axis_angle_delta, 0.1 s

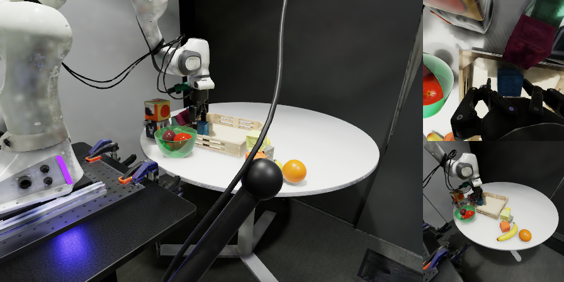R 608 85 46, -1 -1 -100, 94 34 -1, 74. Camera -168 -680 437, 69 62 -39, 67 -74 0

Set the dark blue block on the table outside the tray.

position: 0.7 0.0 -0.7; rotation: 0.50 -0.42 0.76 0.7; gripper: 7.4
